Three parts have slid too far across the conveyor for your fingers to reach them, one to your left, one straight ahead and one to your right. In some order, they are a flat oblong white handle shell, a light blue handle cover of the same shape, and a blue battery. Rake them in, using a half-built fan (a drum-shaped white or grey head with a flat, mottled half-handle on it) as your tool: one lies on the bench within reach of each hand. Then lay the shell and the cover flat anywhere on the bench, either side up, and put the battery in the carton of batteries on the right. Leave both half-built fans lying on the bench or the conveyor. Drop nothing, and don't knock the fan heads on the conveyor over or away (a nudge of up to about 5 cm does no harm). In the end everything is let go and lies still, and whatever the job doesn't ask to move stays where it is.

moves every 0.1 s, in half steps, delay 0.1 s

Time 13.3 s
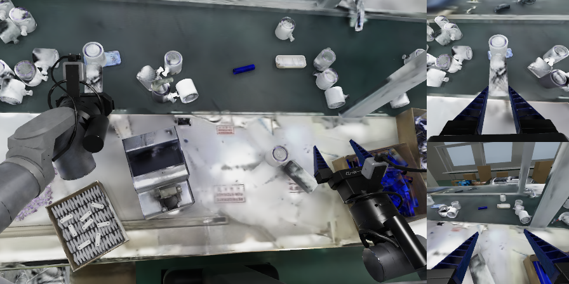C571 R603673306480529594598501521104e629622180 L449692339491570571599499513045e444598242

L508502530500492500490
L504502523500494500490
L503500524501494501490
L503502524499492501490
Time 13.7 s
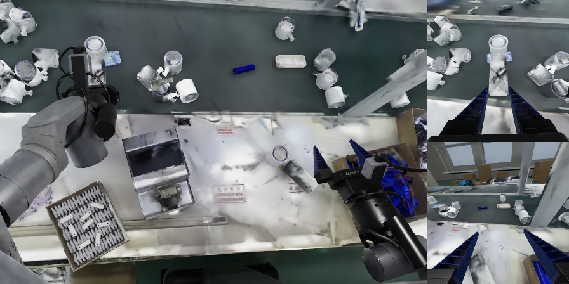C571 R603673306480529594598501521104e629622180 L450693344487570571598500518045e448600246

L508500525500492500490
L503498524501494501490
L503500519500494500490
L502500517
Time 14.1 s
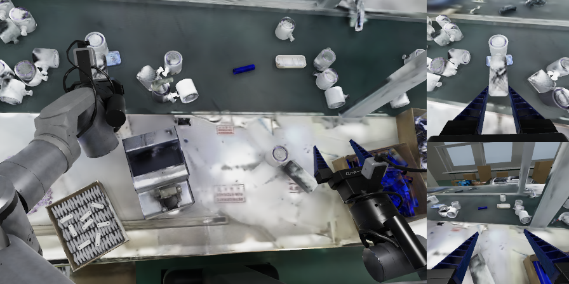C571 R603673306480529594598501521104e629622180 L452694349484570570597500522045e451602250

L503500516500496500490
L502500514
L503500516500496500490
L501500513
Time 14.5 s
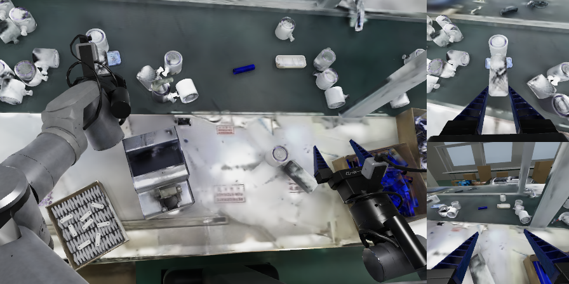C571 R603673306480529594598501521104e629622180 L453694351482570569597500525045e454603252

L502500511500496500490
L499500511
L502500509
L499498508
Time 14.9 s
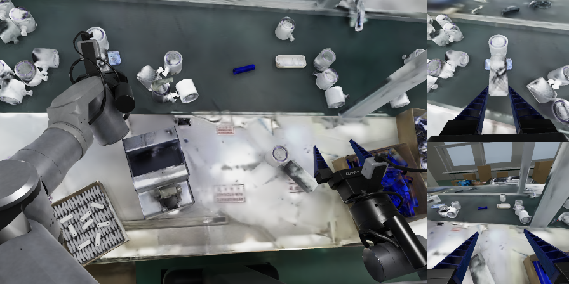C571 R603673306480529594598501521104e629622180 L453694353481570568596500526045e456603254

L501500507500498500490
L502498509
L502500509500496500490
L502500509
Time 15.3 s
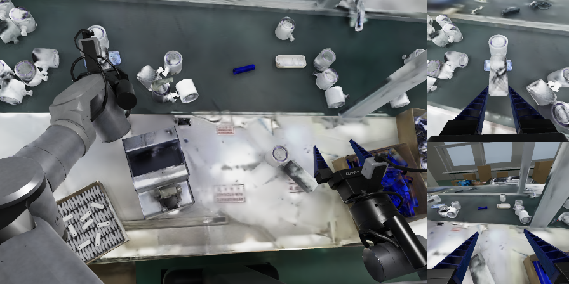C571 R603673306480529594598501521104e629622180 L453694354480571568596500528045e457604255

L502500509
L499498508501496499490
L499498508
L504498510
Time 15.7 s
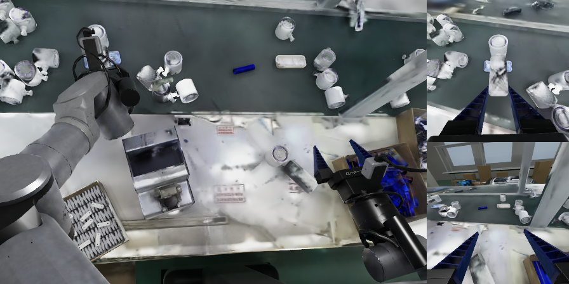C571 R603673306480529594598501521104e629622180 L454695355479571568596500530045e459604256

L501498510
L501498507
hold
hold
